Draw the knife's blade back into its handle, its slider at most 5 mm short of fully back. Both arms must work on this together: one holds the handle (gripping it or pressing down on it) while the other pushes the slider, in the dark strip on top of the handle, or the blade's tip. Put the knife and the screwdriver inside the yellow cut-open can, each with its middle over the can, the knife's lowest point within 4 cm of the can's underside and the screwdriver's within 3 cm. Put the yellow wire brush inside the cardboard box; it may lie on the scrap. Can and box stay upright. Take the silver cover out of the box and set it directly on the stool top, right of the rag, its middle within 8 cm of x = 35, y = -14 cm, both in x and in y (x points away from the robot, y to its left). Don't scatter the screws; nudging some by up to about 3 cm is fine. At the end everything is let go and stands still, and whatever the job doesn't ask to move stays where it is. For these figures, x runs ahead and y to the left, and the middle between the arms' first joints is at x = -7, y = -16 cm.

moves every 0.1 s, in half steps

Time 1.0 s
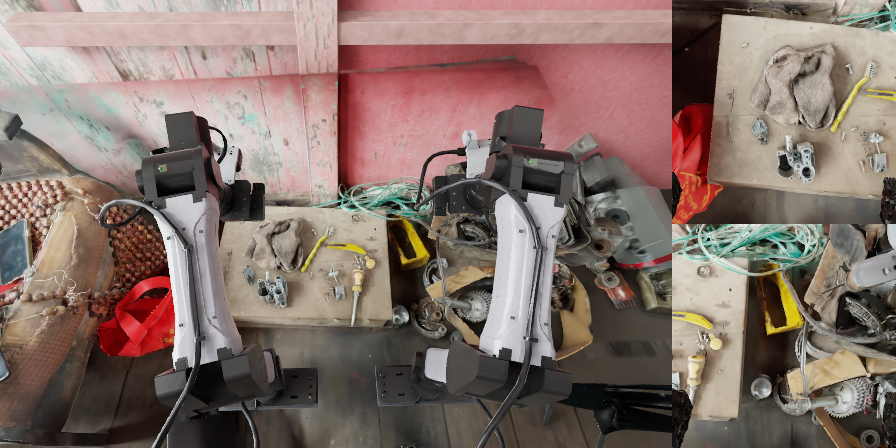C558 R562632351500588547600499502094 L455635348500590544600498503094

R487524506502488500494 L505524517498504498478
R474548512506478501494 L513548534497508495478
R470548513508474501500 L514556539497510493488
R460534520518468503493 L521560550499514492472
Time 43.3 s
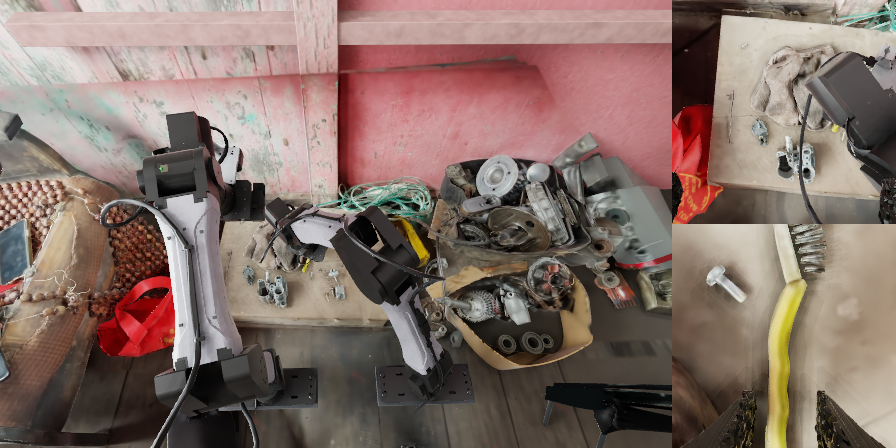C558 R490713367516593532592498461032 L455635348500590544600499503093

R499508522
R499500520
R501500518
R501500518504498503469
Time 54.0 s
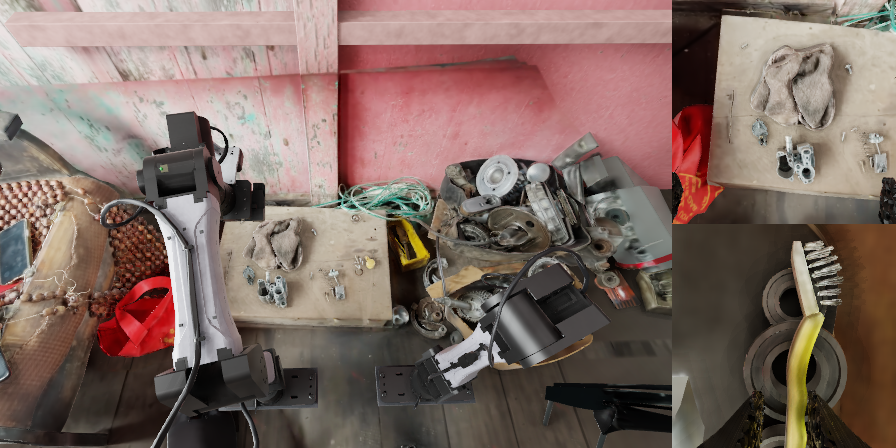C558 R625718307536593503510500400024 L455635348500590544600499503093

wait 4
R500468500504498488500
R500434500510498477500
R498418500509482471500
R492422499504468472500
R484452498497456481500
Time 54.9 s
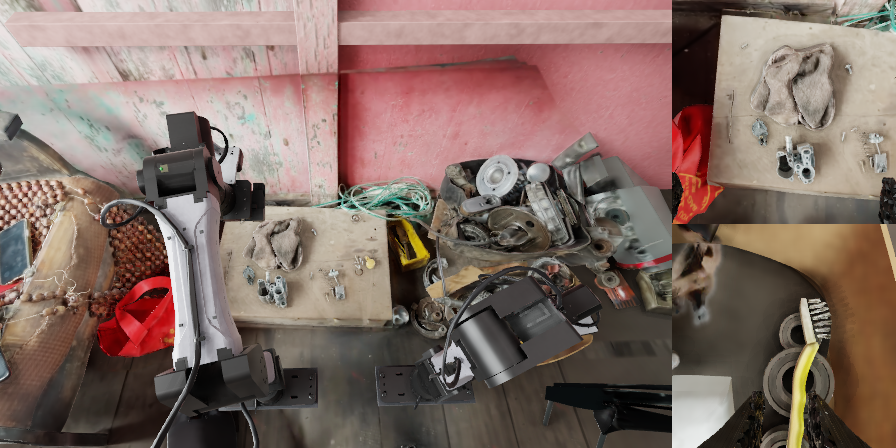C558 R628705308550586512518503402024 L455635348500590544600499503093

R478474499492448489500
R476482500489444490500
R475482502487442490500
R473484504487440490500
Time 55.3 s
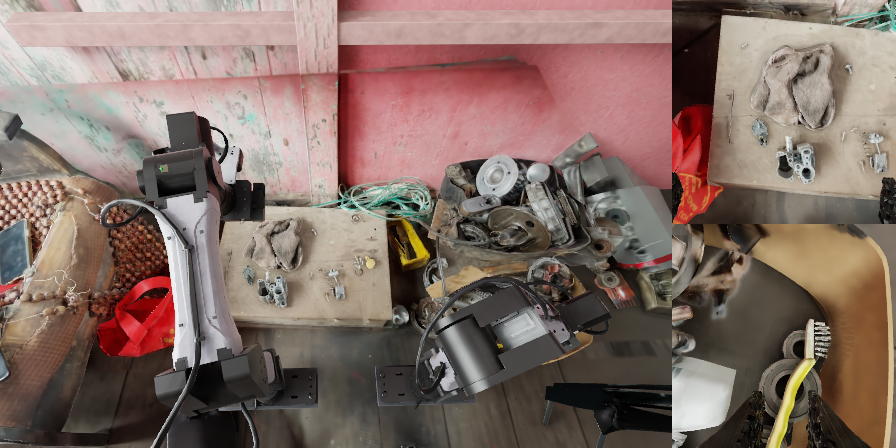C558 R629700308552583521541497409024 L455635348500590544600499503093

R469488505487438492500
R467492507487438494500
R464492509487438494500
R466492513489438492510
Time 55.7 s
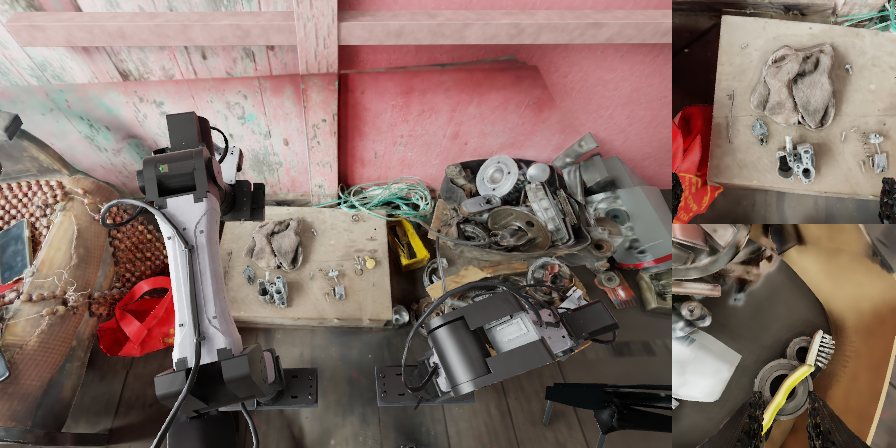C558 R627698309549582529564489424026 L455635348500590544600499503093

R468488513489438490510
R469488517491438491514
R471488520491436491509
R472490522492436489518
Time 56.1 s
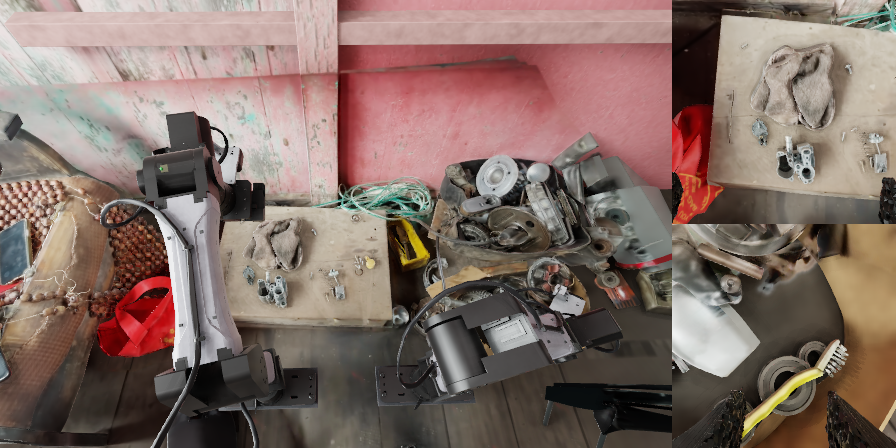C558 R625698309544582537580483443042 L455635348500590544600499503093

R472492524492438487514
R475498520495454491507
R473502518497458495515
R473506516497460495515
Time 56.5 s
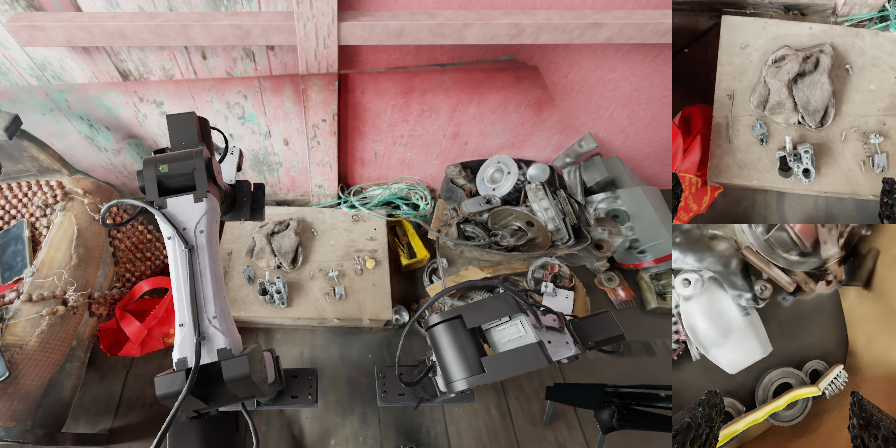C558 R623697312540581544591474467066 L455635348500590544600499503093

R473508516496460497507
R473508516496460497511
R473508518496460497511
R475504514498470500506
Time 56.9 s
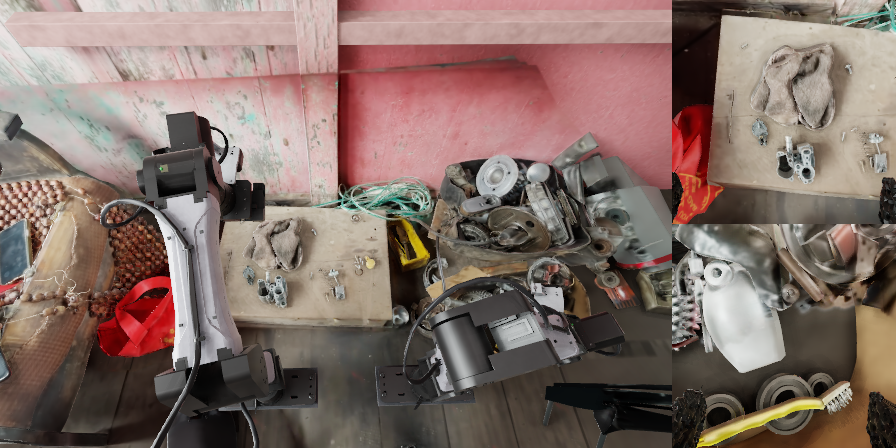C558 R622698313534581547594469484080 L455635348500590544600499503093

R478502511502480502500
R481498507503488505500
R483500507503492505500
R485500506503494507500
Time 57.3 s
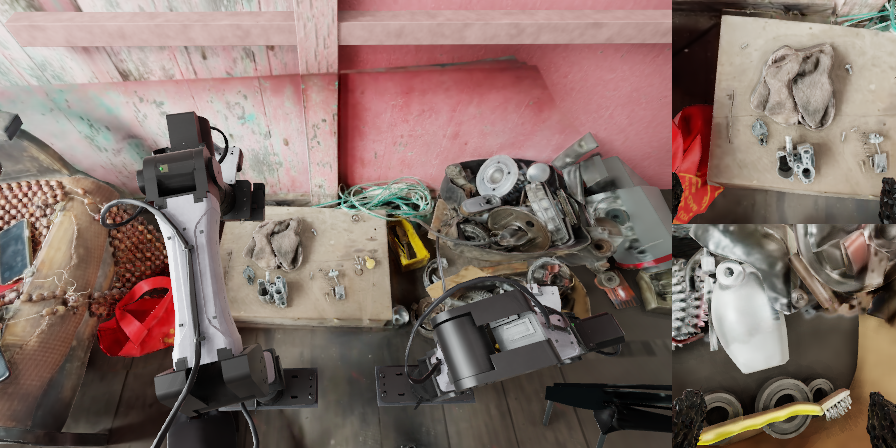C558 R621698314533581548594468489080 L455635348500590544600499503093

R485500506503496507500
R487500506503498507500
R489500502
R494500501
